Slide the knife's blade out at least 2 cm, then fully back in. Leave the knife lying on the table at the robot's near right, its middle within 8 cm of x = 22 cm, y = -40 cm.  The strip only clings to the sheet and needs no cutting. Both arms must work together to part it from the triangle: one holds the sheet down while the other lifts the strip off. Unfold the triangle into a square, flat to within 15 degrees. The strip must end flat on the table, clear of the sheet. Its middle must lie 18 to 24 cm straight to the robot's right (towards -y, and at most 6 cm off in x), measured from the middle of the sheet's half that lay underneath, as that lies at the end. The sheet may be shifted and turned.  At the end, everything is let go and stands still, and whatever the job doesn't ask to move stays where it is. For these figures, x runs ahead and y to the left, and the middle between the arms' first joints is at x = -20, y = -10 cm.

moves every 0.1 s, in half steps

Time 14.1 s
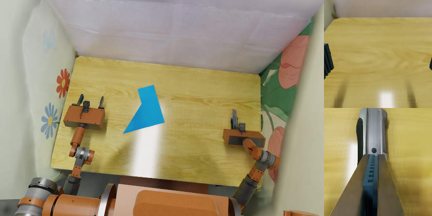C572 R595806324503585552600501492000e575784222 L424793358509539592599500490088e409784214

R501504506
R500504504
R498504502
R500504502
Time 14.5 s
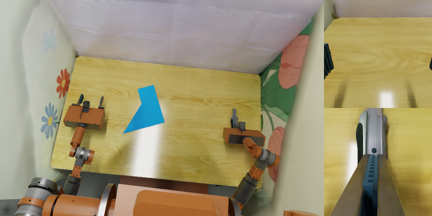C572 R595806325503585552600501492000e575784223 L424793358509539592599500490088e409784214

R500504502
R500504502
R500504502
R500504502
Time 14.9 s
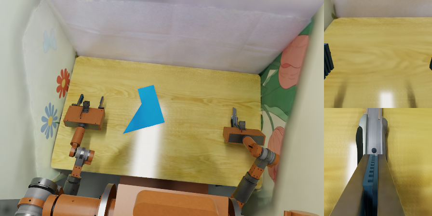C572 R596806326503585552600501492000e575784224 L424793358509539592599500490088e409784214

R500504502
R498504502
R500504502
R500504502
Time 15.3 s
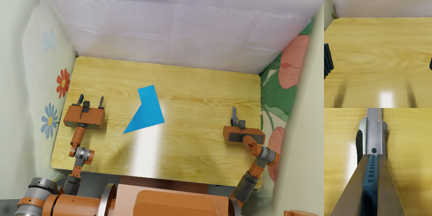C572 R596806327503585552600501492000e575784225 L424793358509539592599500490088e409784214

R500504502
R500504502
hold
R500504498
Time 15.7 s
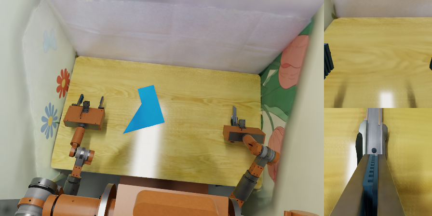C572 R596806328503585552600501493000e575784225 L424793358509539592599500490088e409784214

R500504498
R500504498
R500504496
R500504496
R500504498
R500504498
R500504496
R500504496
R500504498
R500504498
R500504496
R499504488
R498504480
R497504476
R497506474
